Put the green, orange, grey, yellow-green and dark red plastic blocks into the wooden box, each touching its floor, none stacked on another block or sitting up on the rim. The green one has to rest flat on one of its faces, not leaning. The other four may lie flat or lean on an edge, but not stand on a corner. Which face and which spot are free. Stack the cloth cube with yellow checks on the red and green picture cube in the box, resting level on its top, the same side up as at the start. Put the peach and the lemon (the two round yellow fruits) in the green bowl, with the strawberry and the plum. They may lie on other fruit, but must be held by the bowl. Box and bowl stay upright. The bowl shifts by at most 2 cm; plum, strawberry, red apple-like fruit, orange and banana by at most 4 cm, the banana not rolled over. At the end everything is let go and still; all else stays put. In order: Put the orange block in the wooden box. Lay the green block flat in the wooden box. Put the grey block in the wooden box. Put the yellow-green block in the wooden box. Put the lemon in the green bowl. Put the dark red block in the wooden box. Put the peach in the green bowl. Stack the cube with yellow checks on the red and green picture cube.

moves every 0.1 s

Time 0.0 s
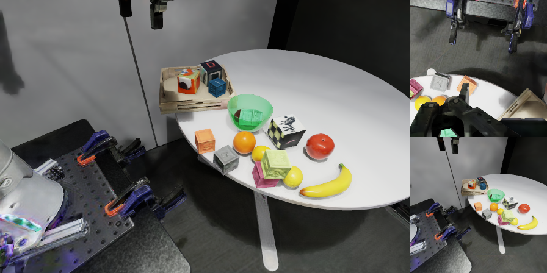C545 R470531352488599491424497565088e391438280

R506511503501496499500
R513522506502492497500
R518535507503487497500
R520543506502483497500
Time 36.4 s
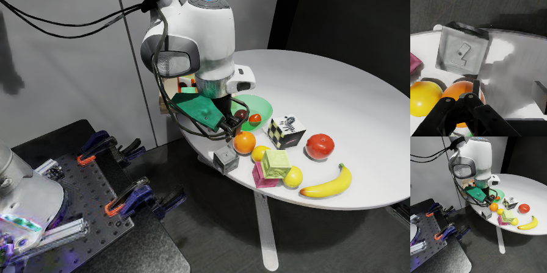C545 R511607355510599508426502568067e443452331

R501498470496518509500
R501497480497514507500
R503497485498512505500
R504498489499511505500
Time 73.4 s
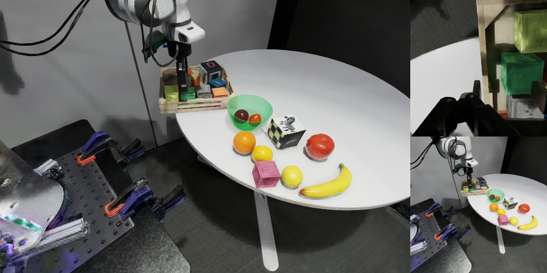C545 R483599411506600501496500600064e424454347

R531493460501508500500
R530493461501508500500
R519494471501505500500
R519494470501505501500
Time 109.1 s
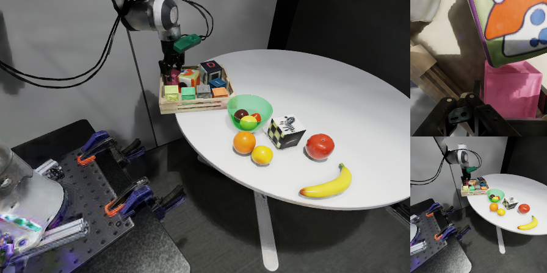C545 R465617458500600500445500417063e442484363

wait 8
R498488495498500501500
R497476491497500501500
R498458490497500501500
R499442488497500501500
R506437476497500501500
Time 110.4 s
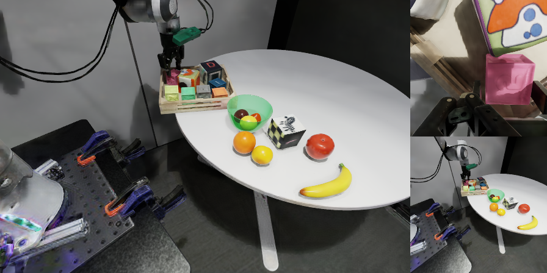C545 R465608459500600500445500417063e442480360

R513439463497499501500
R522456455499499501500
R528471452501498501500
R527484456503497501500
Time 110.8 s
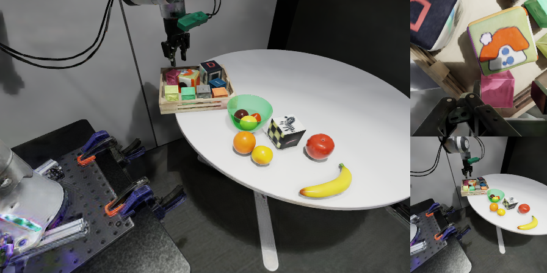C545 R474595451502600500444501417063e442469353

R524491456503497501500
R520495455502496502500
R518494453501496502500
R511493464500497502500
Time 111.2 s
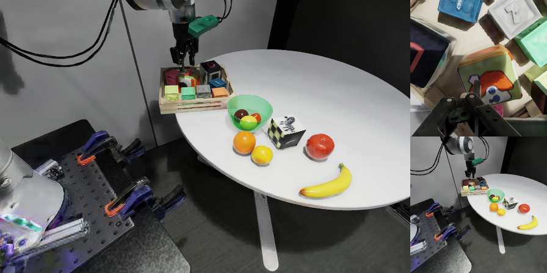C545 R483596439503600502445503417063e445465347

R512492463500497502500
R513492462500496502500
R517492458501496502500
R513492465501497502500
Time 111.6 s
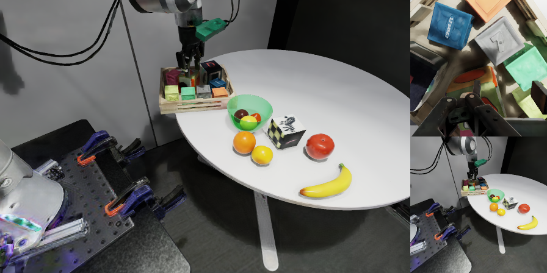C545 R489596430503600501446502416063e447462342

R515493464501497502500
R515493462501497502500
R518493459501497501500
R513493466501497501500
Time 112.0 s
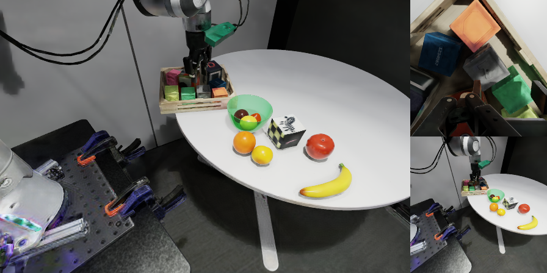C545 R495596420502600501447502415063e448459337

R515492465500497501500
R516493463500497501500
R520493459500497501500
R515493466501497501500
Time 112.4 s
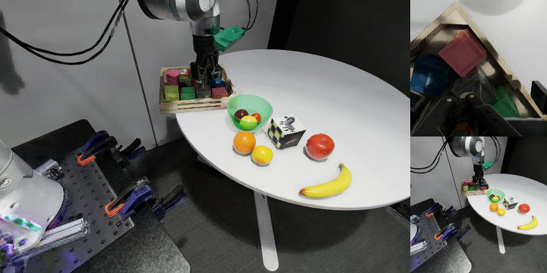C545 R502596410502600501448502415063e450457333

R517493464501497501500
R518493463501497501500
R520493459501497501500
R516493466
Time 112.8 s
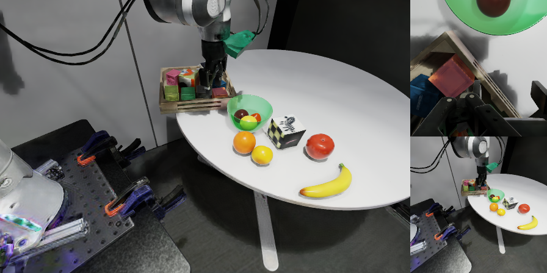C545 R508596401502600501449502414063e451456329

R517493465
R517494464500497501500
R520494460500497501500
R515494468
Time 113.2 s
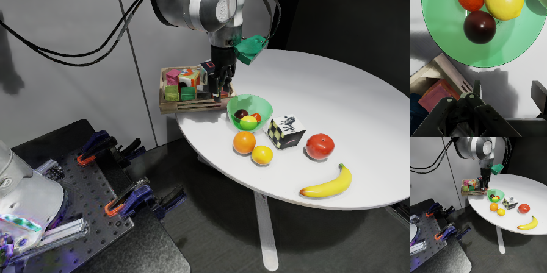C545 R515596391502600500450501413063e453455325

R517494466501497501505
R518494465501497501505
R521494460501497500500
R516493468
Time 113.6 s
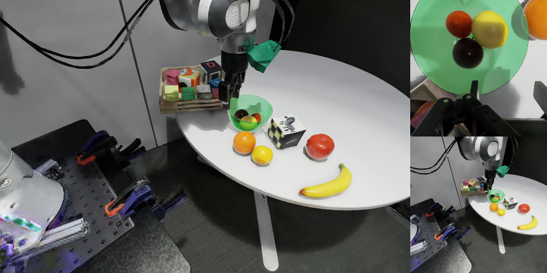C545 R522597381502600500451501413068e455455321

R516494466
R517494465501497501500
R520494460501497501500
R515494468501497501500
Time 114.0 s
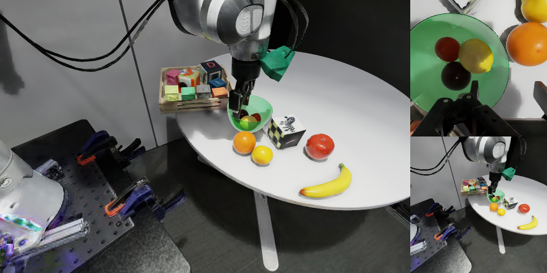C545 R528597371502600500452501412068e456455318

R515494466501497501500
R515495465501497502500
R518496461500497502500
R514496469500497502500
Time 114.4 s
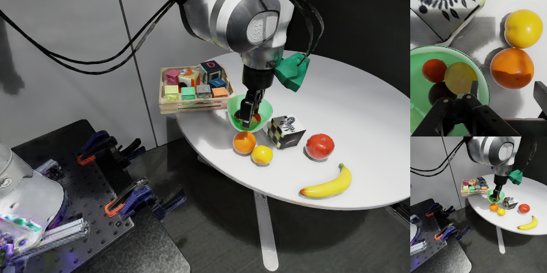C545 R534597361502600500453501412068e458455314

R516498469500497502500
R518500470501497502500
R520502470501497502500
R519503474501498502500
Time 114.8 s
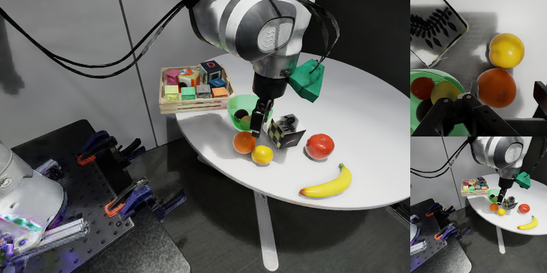C545 R539597352502600499454500411068e459455311

R514510482
R509514490501498502500
R506517495501498502500
R506516497
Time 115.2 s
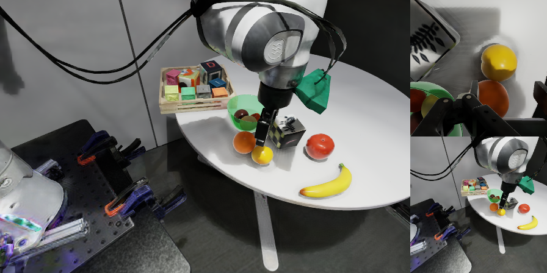C545 R541601348501600499454500411068e462457310

R507513497
R507511496
R507510496
R507509495
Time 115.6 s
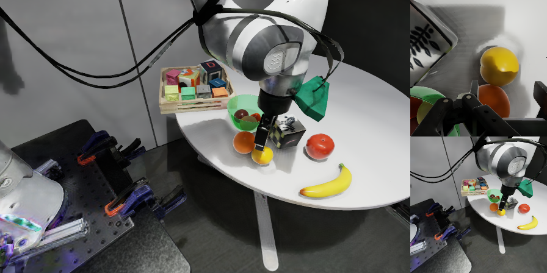C545 R541604347500600499454500411068e464459310

R507509495
R507506496500498501509
R507504497500497501509
R506501497500497501506
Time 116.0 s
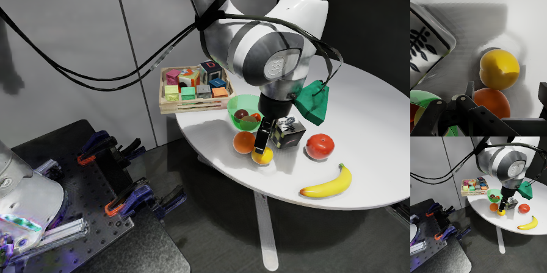C545 R541606347500600500454500411078e465460310

R505500497
R505500497
R504500497
R503500497
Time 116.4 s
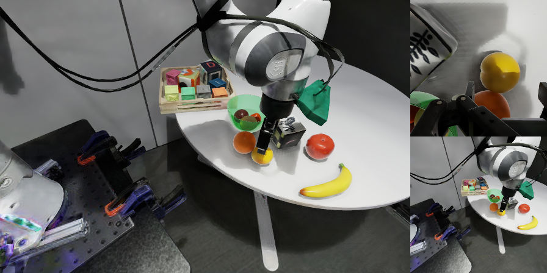C545 R543606346501600500455500411078e465461310

hold
hold
hold
hold
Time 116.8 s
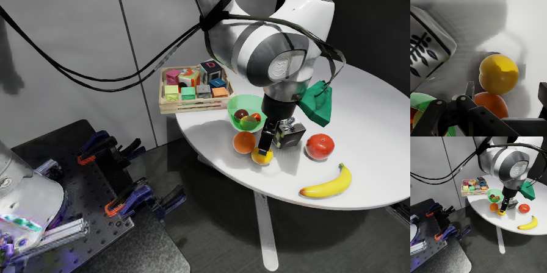C545 R543606346500600500456499410078e466461310

hold
hold
hold
hold
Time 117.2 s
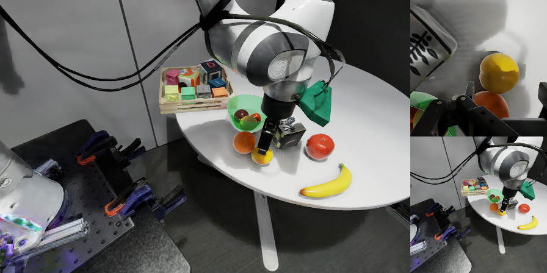C545 R543606346499600500456499410078e466461310

hold
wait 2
R500500500500501499506
R500500500500501499506
hold
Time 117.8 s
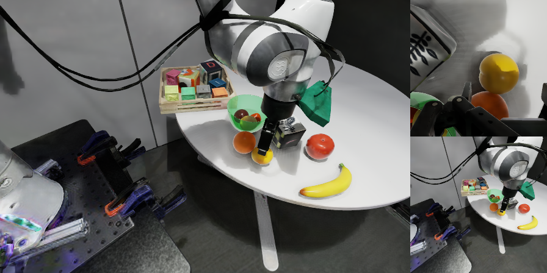C545 R543606346499600499456499410084e466461310

hold
hold
hold
hold
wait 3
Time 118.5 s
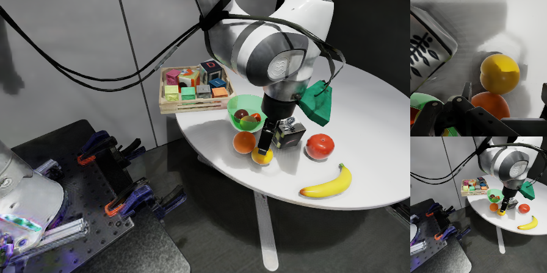C545 R543606346500600500455500411084e465461310

R500500500500492500500
R501500501500485500500
R501500501500485500500
R501500501500489500500
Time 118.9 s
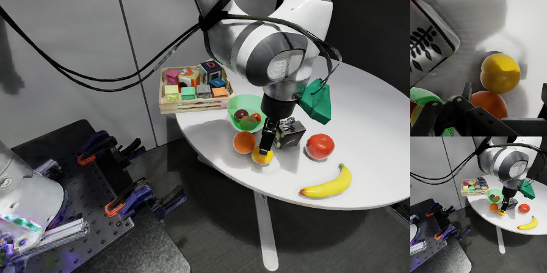C545 R543606346500600499462500407084e465461310

R501500500500492500500
R502500500500494500500
R506505501501495499500
R509510502502496497500
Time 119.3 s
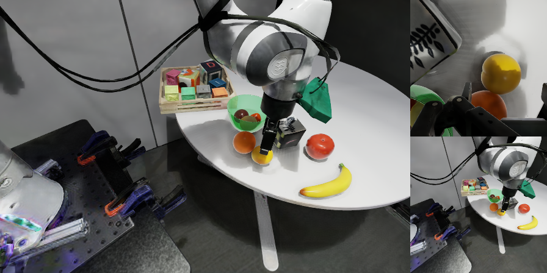C545 R543606347501600500465500406084e466461310

R509517502502497498500
R506523501501497499500
R505526500
R506526500
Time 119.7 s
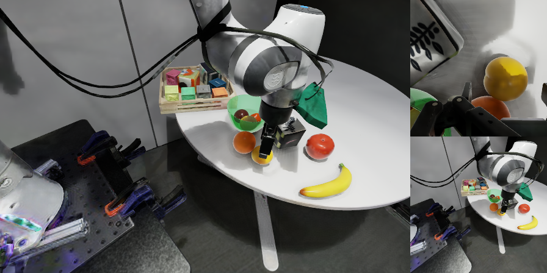C545 R543611347502600501467502406084e468464311

R503527498499499501500
R500527496499499502500
R501521497
R504513499
